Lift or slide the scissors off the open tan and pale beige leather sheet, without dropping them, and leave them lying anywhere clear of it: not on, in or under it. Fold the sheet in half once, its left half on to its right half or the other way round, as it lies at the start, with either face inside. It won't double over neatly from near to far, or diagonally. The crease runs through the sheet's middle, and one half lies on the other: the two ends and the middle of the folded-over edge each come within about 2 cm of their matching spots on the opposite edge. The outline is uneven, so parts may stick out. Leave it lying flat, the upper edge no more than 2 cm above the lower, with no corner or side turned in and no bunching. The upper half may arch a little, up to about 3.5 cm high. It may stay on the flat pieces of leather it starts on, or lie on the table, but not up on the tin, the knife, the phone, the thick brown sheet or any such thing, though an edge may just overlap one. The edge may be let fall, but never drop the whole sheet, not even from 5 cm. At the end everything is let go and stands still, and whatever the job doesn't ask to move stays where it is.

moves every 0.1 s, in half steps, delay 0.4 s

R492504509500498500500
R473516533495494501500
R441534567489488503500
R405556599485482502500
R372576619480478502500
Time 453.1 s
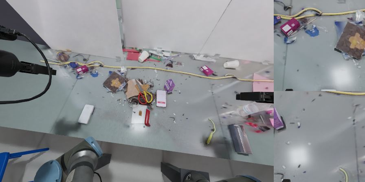C560 R609594295508590543599497487087 L406585323505586551599503485088

R342600626477474503500
R318622623474472501500
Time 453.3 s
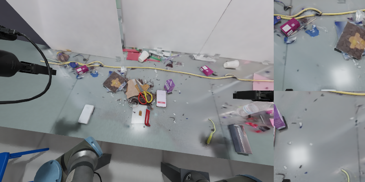C560 R606596298507591541599497490087 L406585323505586551599503485088

R298644609474470501500
R287660589473470498500
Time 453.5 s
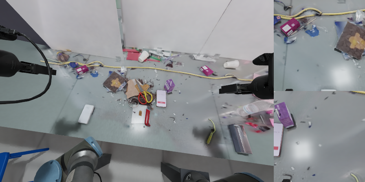C560 R597601307504593537600497496087 L406585323505586551599503485088

R289670562473470498500
R301672539474472496500
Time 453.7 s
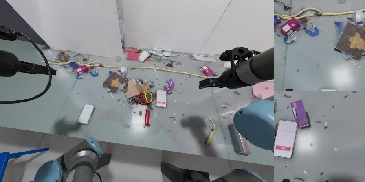C560 R582611319501596530600498504087 L406585323505586551599503485088

R324662517477476495500
R350644500481480496500
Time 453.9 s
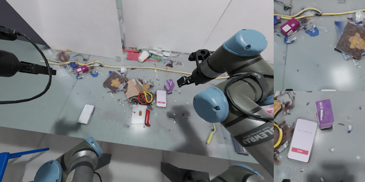C560 R564625329498598521599499514087 L406585323505586551599503485088

R389612491486486496500
R432572492492492498500
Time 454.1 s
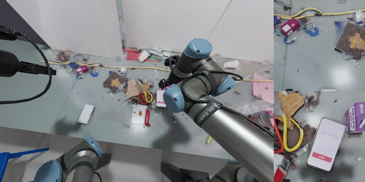C560 R544640334498599513597499524087 L406585323505586551599503485088

R472530497
R493506500
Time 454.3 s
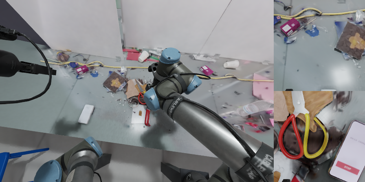C560 R529655335499600505595500531087 L406585323505586551599503485088

hold
hold
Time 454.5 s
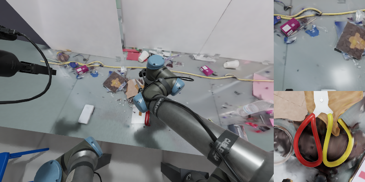C560 R519665334500600501594500535087 L406585323505586551599503485088

hold
R499508502500498500462
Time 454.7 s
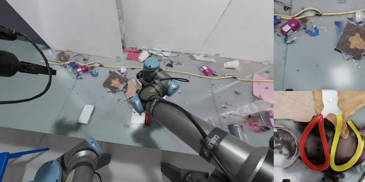C560 R517667334500600500593500536087 L406585323505586551599503485088

R499518506498498499462
R499526509498498499463
R501528510500500500477
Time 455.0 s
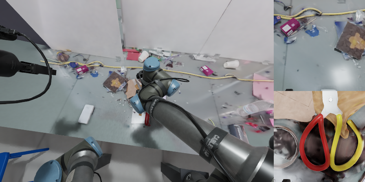C560 R517667334500600500593500536087 L406585323505586551599503485088

R500526507500500500492
R501528505
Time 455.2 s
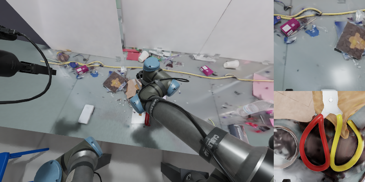C560 R517668334500600500593500536080 L406585323505586551599503485088

R502526508
R501524510
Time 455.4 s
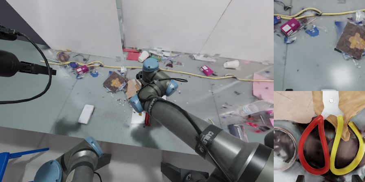C560 R517670335500600500593500537054 L406585323505586551599503485088

R501526510500498500500
R499526509
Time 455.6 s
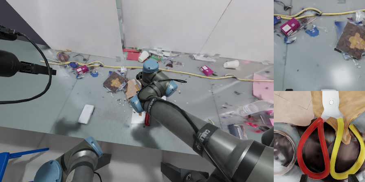C560 R517673336500600500593500536050 L406585323505586551599503485088

R500528507
R501528505
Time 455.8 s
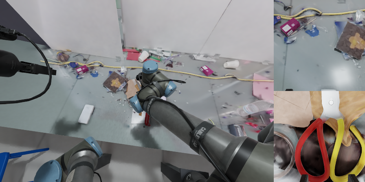C560 R517675337501600500593500536050 L406585323505586551599503485088

R502528504
R502528504
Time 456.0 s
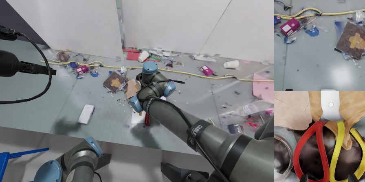C560 R517677338500600500593500537050 L406585323505586551599503485088

R502528501
R502530501
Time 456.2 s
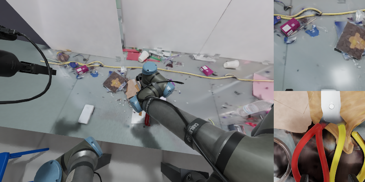C560 R517680338500600500593500537050 L406585323505586551599503485088

R503530499
R502528501
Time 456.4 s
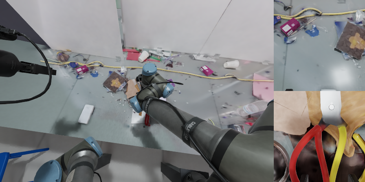C560 R517682339500600500593500537050 L406585323505586551599503485088

R501520498
R501512498
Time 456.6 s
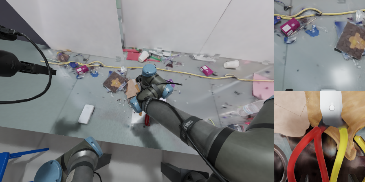C560 R517684339500600500593500537050 L406585323505586551599503485088

R501508498500498500490
R501506498500498500490
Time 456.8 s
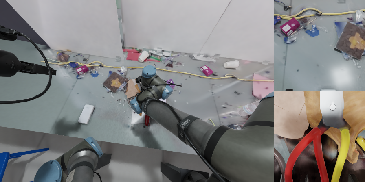C560 R517687339500600500593500537050 L406585323505586551599503485088

R501504498500498500460
R501502498500500500460
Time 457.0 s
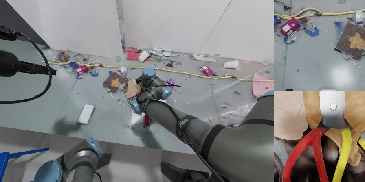C560 R517688339500600500593500537050 L406585323505586551599503485088

R500502500500500500460
R500502500500500500474
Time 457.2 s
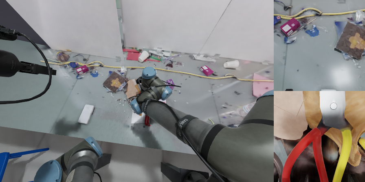C560 R517689339500600500593500538045 L406585323505586551599503485088

R500500500500500500476
R500500500500500500476
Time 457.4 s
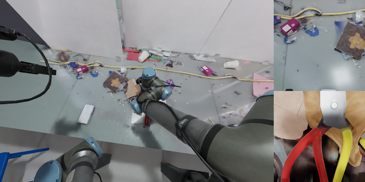C560 R517689339500600500592500538033 L406585323505586551599503485088

R500500500500500500476
hold
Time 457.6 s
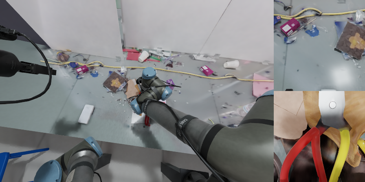C560 R517689339500600500592500538024 L406585323505586551599503485088

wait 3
R500490500
R500480500
R501456498
R500438500
R509422482
R517418464
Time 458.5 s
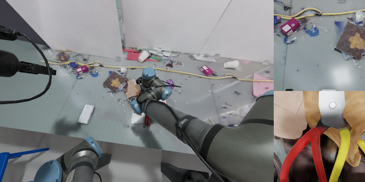C560 R517689339500600500592500538024 L406585323505586551599503485088

R527414444
R530416439
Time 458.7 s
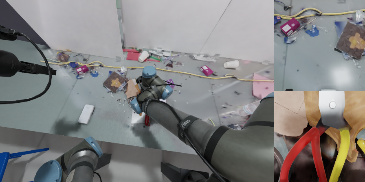C560 R517685338501600499592500538024 L406585323505586551599503485088

R531416437
R531416437
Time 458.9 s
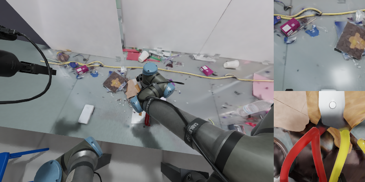C560 R518678337500600500592500538024 L406585323505586551599503485088

R519446460
R508476484
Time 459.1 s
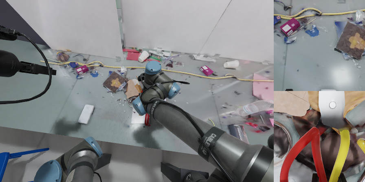C560 R521670332500600500592500538024 L406585323505586551599503485088

R498500499
hold
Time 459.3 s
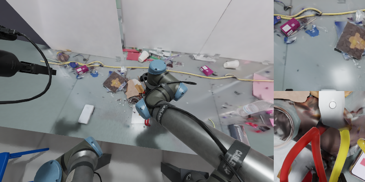C560 R523663326500600500592500538024 L406585323505586551599503485088

hold
hold
